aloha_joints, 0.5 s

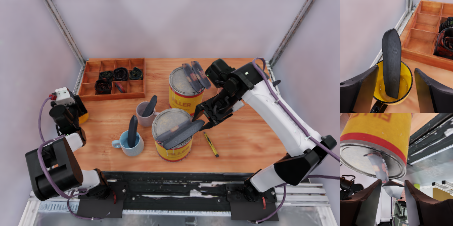R joints 35 89 100 -91 -15 90, 190 -78 254, -3 31 -95, -81 -57 -16, 36. L joints 27 79 24 46 4 4, 353 475 132, 91 38 -17, 38 -92 -5, 59. Camera -118 12 854, 51 2 -86, 2 -100 -2
[0.480, 1.372, 0.412, 0.801, 0.075, 0.074, 0.68, 0.609, 1.562, 1.742, -1.582, -0.269, 1.565, 0.42]

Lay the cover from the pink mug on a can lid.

[0.491, 1.382, 0.440, 0.794, 0.065, 0.094, 0.67, 0.628, 1.539, 1.718, -1.630, -0.273, 1.627, 0.00]
